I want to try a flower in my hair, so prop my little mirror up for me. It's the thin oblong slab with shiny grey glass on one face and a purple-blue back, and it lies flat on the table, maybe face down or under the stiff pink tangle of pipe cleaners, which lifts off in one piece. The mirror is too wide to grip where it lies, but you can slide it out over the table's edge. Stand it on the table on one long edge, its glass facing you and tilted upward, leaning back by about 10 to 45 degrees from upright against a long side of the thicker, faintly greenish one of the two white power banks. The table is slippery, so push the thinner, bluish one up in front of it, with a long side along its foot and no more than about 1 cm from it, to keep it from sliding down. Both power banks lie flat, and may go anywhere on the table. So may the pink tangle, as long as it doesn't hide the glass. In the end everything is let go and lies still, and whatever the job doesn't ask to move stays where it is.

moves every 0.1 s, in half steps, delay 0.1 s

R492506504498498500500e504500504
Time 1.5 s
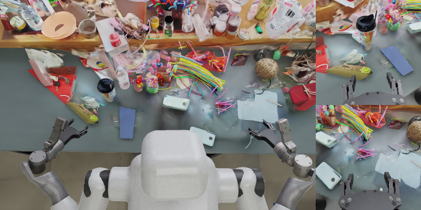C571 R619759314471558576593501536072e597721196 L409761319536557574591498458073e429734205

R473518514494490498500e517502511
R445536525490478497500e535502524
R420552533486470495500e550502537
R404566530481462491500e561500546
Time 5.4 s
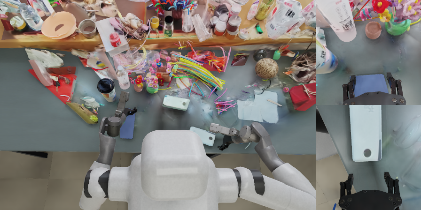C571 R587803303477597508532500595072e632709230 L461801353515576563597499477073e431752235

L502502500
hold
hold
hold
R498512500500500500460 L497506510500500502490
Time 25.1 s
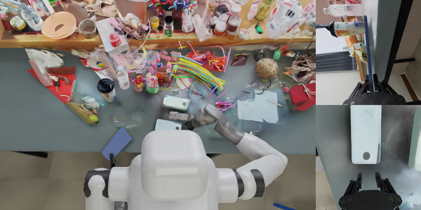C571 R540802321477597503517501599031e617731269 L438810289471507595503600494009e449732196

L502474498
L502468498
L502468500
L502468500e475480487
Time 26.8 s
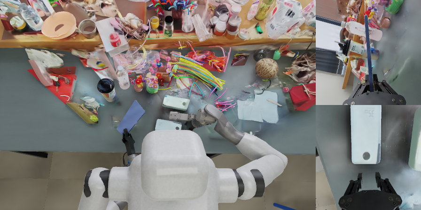C571 R540802321477597503517501599031e617731269 L460788318474513596539592498009e432736205

hold
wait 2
R500500498502492500500 L504496506498504496491
R500500496502488498500 L511496511496508492491
R500500496502484498500 L513492515493512490491
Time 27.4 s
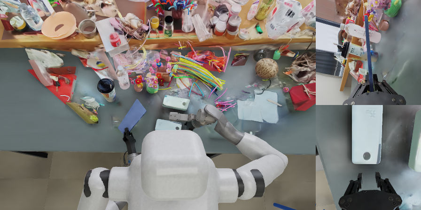C571 R540802321477597503514500599031e617730269 L461787320476515596541591496009e430736206

R498500496502480498500 L517492517489516489491
R502500494502476498500e510476527 L519490519489518489491
R502500494502474498500e510472529 L519490521487518487491
R506500500502476496500 L517490523487520487491
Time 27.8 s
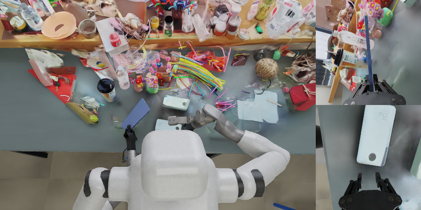C571 R539802319477597501498499600031e619727272 L465787323489526596547586482009e423734209

R502500496502476496500 L518486525489520487491
R502502496502476496500 L517488523487518489491
R502502494502474496500e504476528 L519488523487518489491
R502500496502474498505e504472530 L517488523487518489491
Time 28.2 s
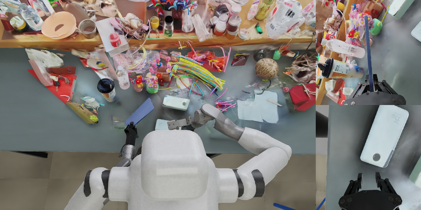C571 R539802317480598497477498597031e619723277 L470787327508538592552577463009e413731214

R502500498504474498505 L518488525487518491491
R500500498502476496500 L518488525485518491491
R498500494502476496500 L520488525485518491491
R492500496502476498500e496478530 L520486525487518491491
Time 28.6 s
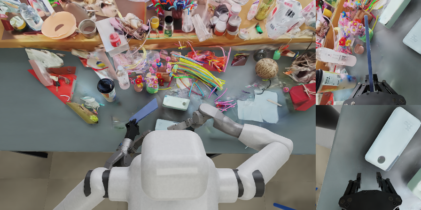C571 R539802316482598495461497592036e619720281 L474786330521548585551569449009e407729219

R492502494502474498500e494476534 L519488523487518491491
R494500500504474496500 L517490523486518493491
R490500499502474496500 L518490525486518493491
R488500497502474498500 L518488525486518493491
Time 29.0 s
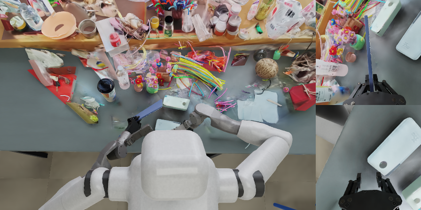C571 R537802315485599493443497582036e618716288 L479786334537557573547556432009e402729228

R488500497502476498500e488478533 L518490525486518493491
R488502495502476498505e486474537 L516494525486516495491
R490500501504474496505 L515494523484516495491
R488500499502474496500 L517496523484516495491
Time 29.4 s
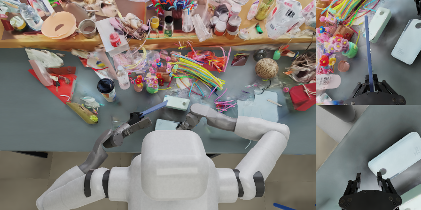C571 R535802314488599492430497572039e615714293 L483785336548563561541545421009e400730236

R484500497502474498500 L515496523484516497491
R484500497502474498500e478478535 L517498521484516497491
R486500495502474496500e476472539 L517496523484516497491
R486500503504474496500 L519498521482516497491
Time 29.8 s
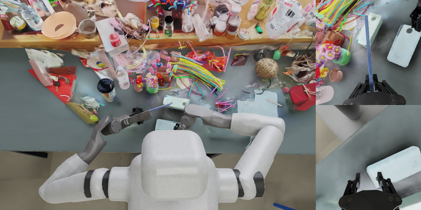C571 R531802312492599491417498555040e610712299 L487786340557570543530531410009e401732248

R484500499504474498500 L521498521482516497491
R484500497502476498500 L521498521482516497491
R482500495502476498500e468472536 L521498521482516499491
R482502499502474496505e462466540 L521500521482516499491
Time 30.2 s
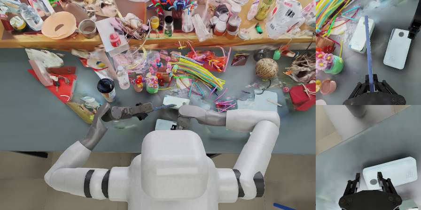C571 R527802311494599491408498540040e605709304 L491786342562574525518517403009e404735261

R484500503504472496505 L523500519482516499491
R482500499502478498500 L523500517482516499491
R482500497502484498500 L523500517482516499491
R488500501502492498500e473474524 L515498513490508501491
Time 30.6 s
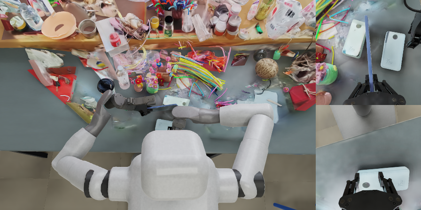C571 R524802311497600491403499525045e599706309 L494787344564576508508504400009e408735272

R490502499e475470524 L515498511490508501491
R490500505 L518502505484512501491e511478555
R488500501 L517500511490510501491e505472552
R486500499 L509502514492508502491
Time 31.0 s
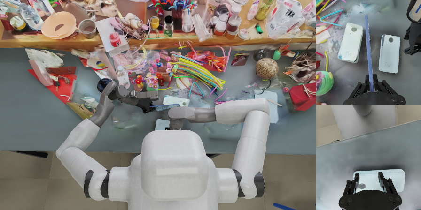C571 R521802310498600492403500523045e595702313 L498787346564577496501495400009e411734282

R486500499e479484513 L511504509488508503491
R486500497e477480515 L516500507488510501491
R494500504 L512498505494508500491e504472538
R492502500 L510500505494506500491e500466538
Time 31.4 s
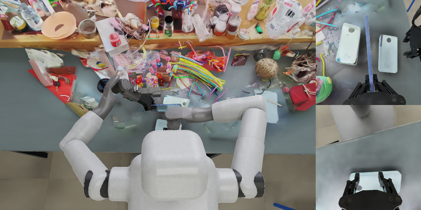C571 R519802310498600492403500523045e591701315 L500787347563577487495487401009e415731290

R490502499 L502504508492506504491
R490500499e483486509 L506504508492506502491
R490500499e483484511 L512500503494508500491
R494500504 L510500503492506500491e510472533
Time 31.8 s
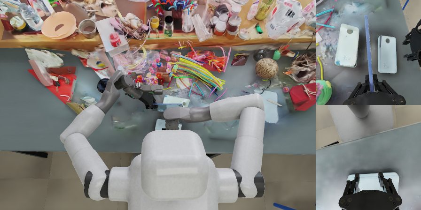C571 R517802309498600491403500523045e589700316 L501788348560577480491482402009e416726296

R496500500 L508500504e502468528
R494500498500500500505 L500504508498504504491
R492500498500500500505 L504502504496506502491
R492502500e484488507 L510500503494506500491
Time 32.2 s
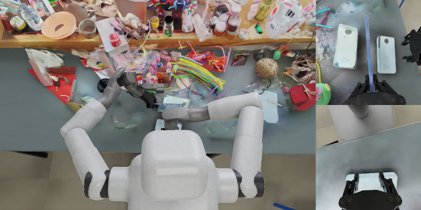C571 R515802309498600492403500523049e587698317 L502788349559577474487477403009e419722302

R492500498e484486507 L510500503494506500491e516474529
R494500502 L508500504494504502491e514468531
R492500500 L504502506494506504491
R490500501 L508502506494506502491
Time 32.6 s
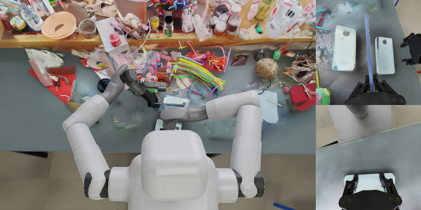C571 R514802309498600492403500523049e585697317 L504789349557576469485473405009e422718306

R490500499 L510502503494506502491
R492500498 L508500502e515476521
L506498502e505476516
Re494492502 L496502504
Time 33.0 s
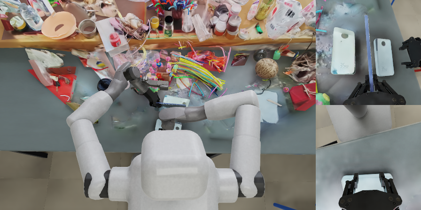C571 R512802309498600492403500523049e584697318 L506789349555576465482470406009e425716309

Re494492502
hold
hold
hold
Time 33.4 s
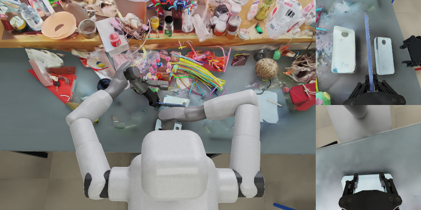C571 R512802309498600492403500523049e583697318 L505789349555576465482470406009e426715310

hold
R502512502 L502510500
R502522504 L502522500
R502520500 L500522498
R502518500 L500524496
R502518502 L500528498e511490509
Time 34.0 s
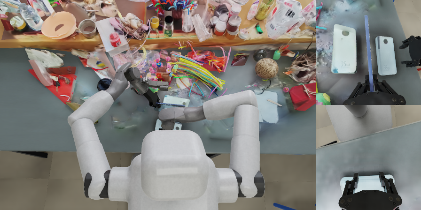C571 R513806310498600492403500523049e583698318 L505792350555576465482470406009e427716310

R504520502 L500532496e513490511
R502516500 L494526500
R502512508 L500522506
R503512514 L503524510
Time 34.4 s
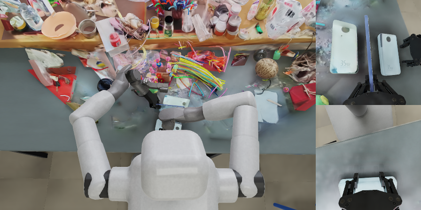C571 R513809311498600492403500523049e582700318 L506797350555576465482470406009e429715312

R505510514 L500526506
R505506516 L500516506e521492511
R507504522500498500500 L502508508e521488513
R507504524 L497508512
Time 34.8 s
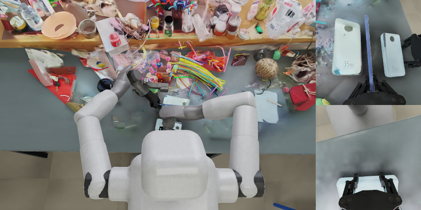C571 R514811314498600491402500522049e582700318 L507801352556575465482470406009e434716313

R507502524 L496508508
R505500524500498500500 L496506502
R505498524 L496506500
R503498522 L496506500
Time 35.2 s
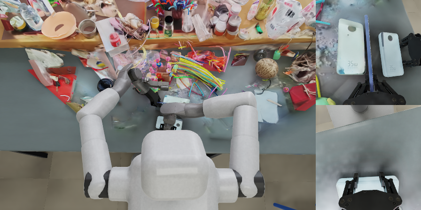C571 R515811318498600491402500521049e582700318 L507801354556575465482470406009e436715314

R501498514 L496506500e506486508
R501498514 L496506500e507484510
R501498514 L492508500
R501500516 L494506500
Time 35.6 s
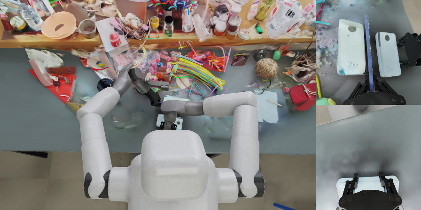C571 R516811321499600491402500521049e582699318 L507801354555576465481470406009e436713315

R501500514 L496506498
R501498512 L496506498
R501498510 L496506498
R501498510 L496506498
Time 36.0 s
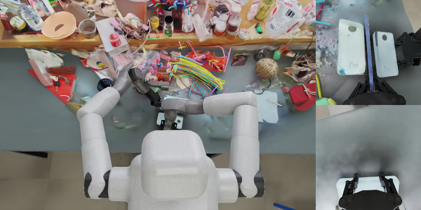C571 R517811323499600491402500521049e582699318 L507801354555576465481470406009e436713315

R501498510 L496506498e504484508
R501498510 L496506498e505482510
R499498510 L492506500
R499498512 L496504500
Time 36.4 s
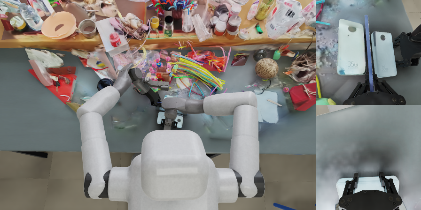C571 R517811324499600491402500521049e582699318 L507801354556575465481470406009e437711316

R501498512e506506498 L496504500
R501498510e506506498 L496506500
R500500508 L496506498
R503500510 L496504498
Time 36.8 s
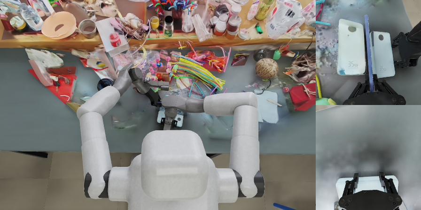C571 R517811326498600491402500521049e583700318 L507801354555576465481470406009e437711316

R503500510 L496504498e504486506
R502500508 L496506498e504488506
R500500506 L494506498
R500498504 L496506496
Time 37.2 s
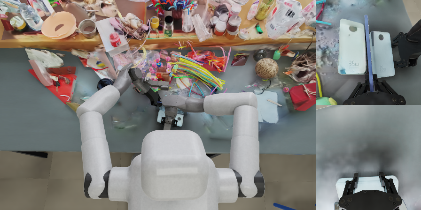C571 R517811326498600491402500521049e582700318 L507801354556576466482471406009e437710316

R500498504 L496506496
R500498504 L496504496
R500500504 L496504496
L496506496
L498506496
L496504496
L496504496
L496506494
L496506494
L498502494498500500519
L498500494498500500519
R503492488500500502500 L498488500498498500515
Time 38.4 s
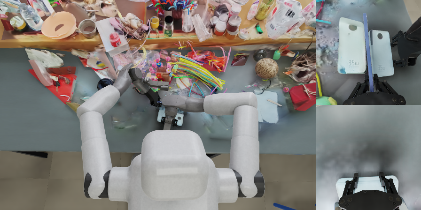C571 R517811328498600492402500521049e583699317 L506802354555576465482470406024e437710317

R507484476500498506500 L501472510
R505486478 L503472510
R511488483498500506500 L502474508
R517486485498500508500 L502472508
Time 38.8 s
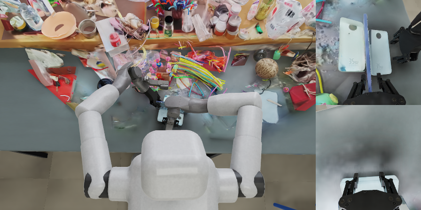C571 R519808325495600493402496521049e588697316 L506798355554577465482470406027e436708317

R523486485501500510500 L503468512e503472510
R523486483501498510500 L503468512e505470510
R523486483499498510500 L497472510
R521486483501498510500 L502472506
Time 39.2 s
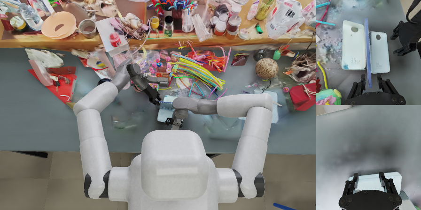C571 R523805324488599495403490521049e596695314 L505794357554577465483470406027e435705318

R523486483501500510500 L500470506
R523486481499500510500 L498470508
R523486485499500510500 L498470508
R521486483501500510500 L496470506
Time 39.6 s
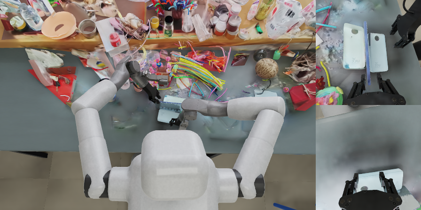C571 R528802323480598496404481521049e606692309 L504789358554577465482470406027e434701318

R523484483501498510500 L496468506
R521486481499498510500e544498467 L496468506e498468506
R521486485499500510500e542500465 L498470506e500466506
R519486481499500510500 L492474506
